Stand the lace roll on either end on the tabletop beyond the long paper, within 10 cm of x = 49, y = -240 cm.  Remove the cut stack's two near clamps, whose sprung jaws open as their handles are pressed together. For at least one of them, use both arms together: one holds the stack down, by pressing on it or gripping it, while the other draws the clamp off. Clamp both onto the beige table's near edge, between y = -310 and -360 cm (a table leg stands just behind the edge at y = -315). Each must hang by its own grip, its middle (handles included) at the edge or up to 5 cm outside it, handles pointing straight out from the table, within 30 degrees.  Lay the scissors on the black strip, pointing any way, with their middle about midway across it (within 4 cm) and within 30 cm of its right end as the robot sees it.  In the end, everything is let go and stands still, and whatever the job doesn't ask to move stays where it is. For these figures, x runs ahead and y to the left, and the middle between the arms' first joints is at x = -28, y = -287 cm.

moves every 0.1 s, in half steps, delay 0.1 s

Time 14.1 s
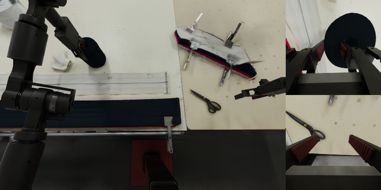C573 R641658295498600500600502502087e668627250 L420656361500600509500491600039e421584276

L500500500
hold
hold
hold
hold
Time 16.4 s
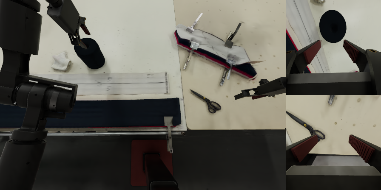C573 R641658295498600500600502502087e668627250 L434628366498598520519480596067e427576277

L515492505
hold
hold
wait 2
R491504504500494500500e496500502
R466518512500474500500e488502503
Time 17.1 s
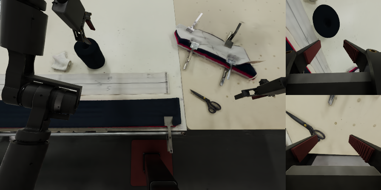C573 R641658295499600500600501503087e667627250 L439625368498597524524477594067e430576277

R437536520500452500500e480502504
R411550520500438500500e472504505
R398558516499430498500e468502507
R395562509501426497500e466502507
R403558501501432497500e470502506
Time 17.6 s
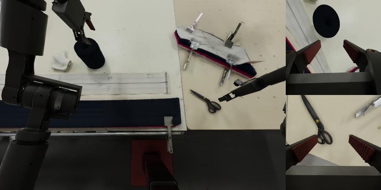C573 R622669300499600500585500553087e662627251 L439625368498597524524477594067e430576277

R420548496499446498500e476500505
R450530495500466500500e486498504
R481512497500488500500e496500500
R496502500
hold
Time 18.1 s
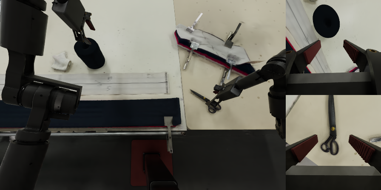C573 R608678299501600500562499578087e658627252 L439625368498597524524477594067e430576277

hold
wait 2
R500514500e501506493
R498542501e504516483
R497548499e505516481
R499526498e504508490
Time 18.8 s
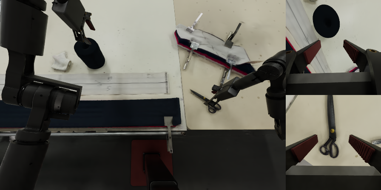C573 R608682300500600501563499578087e658629251 L439625368498597524524477594067e430576277

R502506499
hold
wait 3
R500502500500500500465
R500504500500500500465
R499506498500500500473
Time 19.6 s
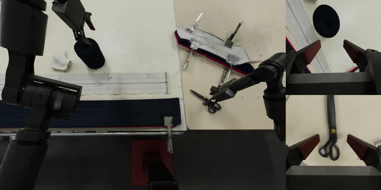C573 R608684300500600500563499578068e658630250 L439625368498597524524477594067e430576277

R500504500500500500493
R500504500500500500507
R500506500
R500506500
R500506500
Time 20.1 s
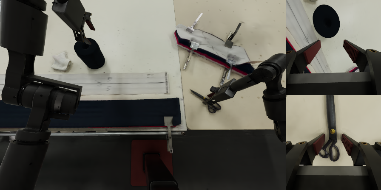C573 R608685300500600501563499578050e658630249 L439625368498597524524477594067e430576277

R500504500
R500506500
R500506500
R500504500
R500504500
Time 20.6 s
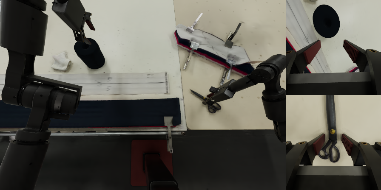C573 R608687300500600501563499578050e658630249 L439625368498597524524477594067e430576277

R500506500
R500506500
R500500500
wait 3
R500494500500500500460
R500488500500500500460
R497486499500500500460
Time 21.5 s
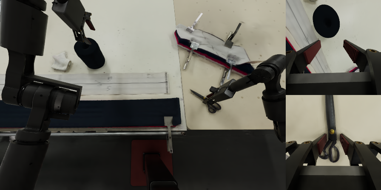C573 R608686300500600501563499578034e658630249 L439625368498597524524477594067e430576277

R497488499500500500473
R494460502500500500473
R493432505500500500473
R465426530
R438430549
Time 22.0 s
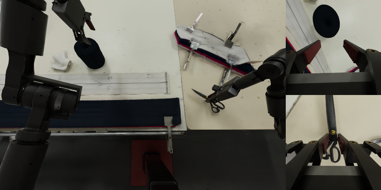C573 R606677300501600500563500578027e655626254 L439625368498597524524477594067e430576277

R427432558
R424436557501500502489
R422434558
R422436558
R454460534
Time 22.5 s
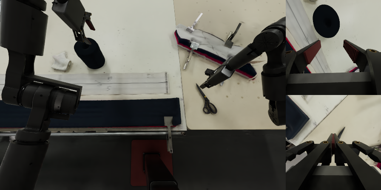C573 R589660315500600500563500577000e638612266 L439625368498597524524477594067e430576277

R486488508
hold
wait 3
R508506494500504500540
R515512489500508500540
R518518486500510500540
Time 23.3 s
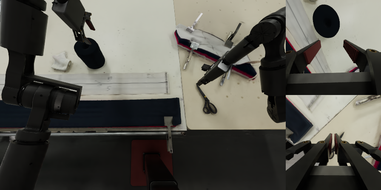C573 R585658316500600500564500577017e633608268 L439625368498597524524477594067e430576277

R520518485500512500540
R520518485500512500540
R519516488500510500533
R519514488500508500517
R520516485500510500505
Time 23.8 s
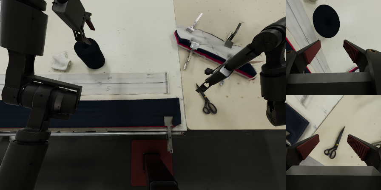C573 R590662313500600501572499570082e637614265 L439625368498597524524477594067e430576277

R520518485500512500500
R520518485500510500500
R520516485500510500500
R519516488500510500500
R517516489500510500500
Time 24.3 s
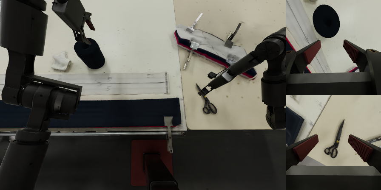C573 R595666309500600501578499562084e641619262 L439625368498597524524477594067e430576277

R518516486500510500500
R520516485500510500500
R518516486500510500500
R516514487500510500500
R515512489500508500500
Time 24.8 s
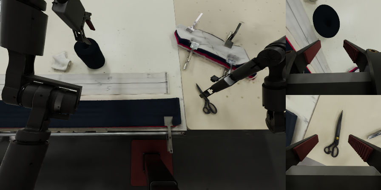C573 R599670306500600501584499554084e645624258 L439625368498597524524477594067e430576277

R514512492500506500500
R512510493500506500500
R510510492500506500500
R510508492500506500500
R510508494500506500500
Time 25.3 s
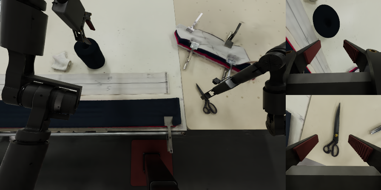C573 R603673304500600501587499549084e647627255 L439625368498597524524477594067e430576277

R508506494
R507506495500504500500
R507506495
R507506495498504501500
R505504496
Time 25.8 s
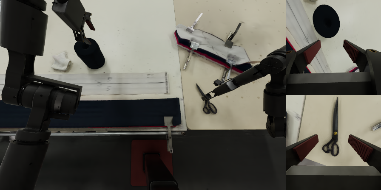C573 R605675302500600501589499546084e649628254 L439625368498597524524477594067e430576277

R505504496500504500500
R503504497
R504504498
R504502498
R504502498500502500500
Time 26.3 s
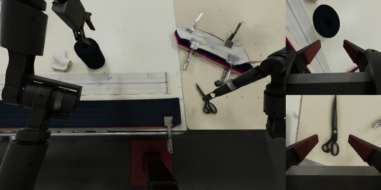C573 R606676302500600500590500544084e649629253 L439625368498597524524477594067e430576277

R503504497
R503504497500502500500
hold
R504502498500502500500
R504502498
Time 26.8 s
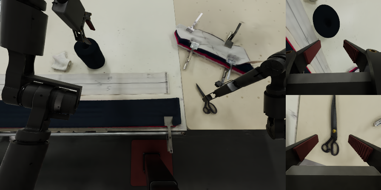C573 R607676301500600500591500542084e650630252 L439625368498597524524477594067e430576277

R504502498500502500500
R503502497
R503504497500502500500e513498499
Re512496502
hold
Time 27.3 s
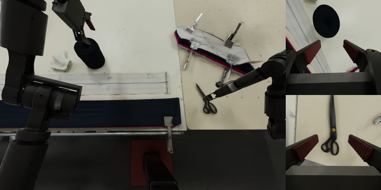C573 R607677300500600500592500540084e651630251 L439625368498597524524477594067e430576277

hold
hold
R500514500e503506492
R500542500e505516481
R500550500e506518478
R501530497e505510487
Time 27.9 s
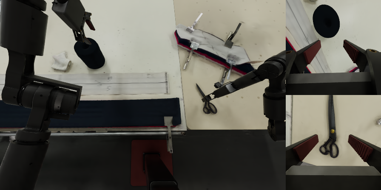C573 R608682301500600501592499540084e652631250 L439625368498597524524477594067e430576277

R499508498
hold
hold
hold
R500500500500500500467
R500504500500500500467
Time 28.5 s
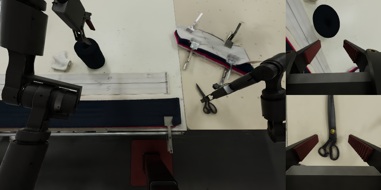C573 R608684301501600500592499540081e653632248 L439625368498597524524477594067e430576277

R500504500500500500475
R502506499500500500495
R500506500500500500506
R500506500
R500504500
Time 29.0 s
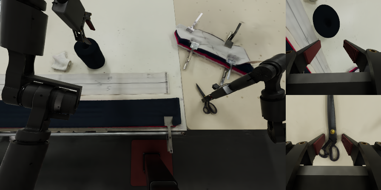C573 R608685301500600501592499540050e653633248 L439625368498597524524477594067e430576277

R500504500
hold
R500504500
R500504500
R499506498
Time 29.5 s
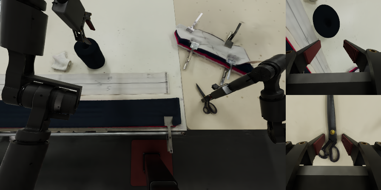C573 R608686301500600501592499540050e653633248 L439625368498597524524477594067e430576277

R499506498
R502506499
R502504499
R500504500
R500500500
R500500500
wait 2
R500496500500500500460
